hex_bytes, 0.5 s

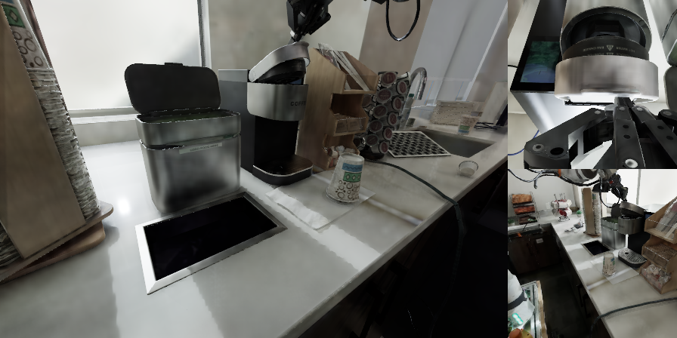R 95 -73 591, -35 80 50, -81 1 -59, 0. Camera 313, 1 42 91, 100 -3 0

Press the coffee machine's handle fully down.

8CE7FF8A77FD801805FFF
